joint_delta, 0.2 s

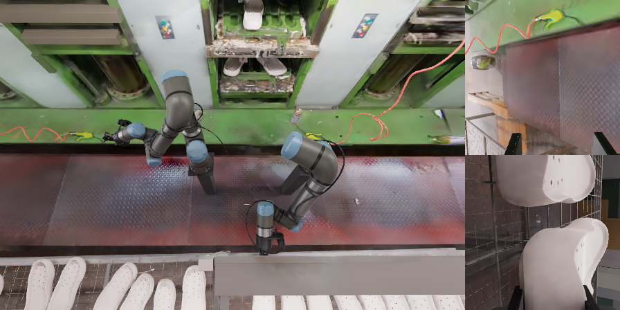R joints 61 -122 -114 27 115 -104, -603 2 470, -90 0 -43, -43 0 90, 46. L joints 15 -90 -145 15 75 100, 72 881 481, 8 77 -63, -1 -63 -78, 61. Camera -500 153 1663, 38 0 -92, 0 -100 0

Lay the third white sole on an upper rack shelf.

R497479494527505505461 L500500500500500500501
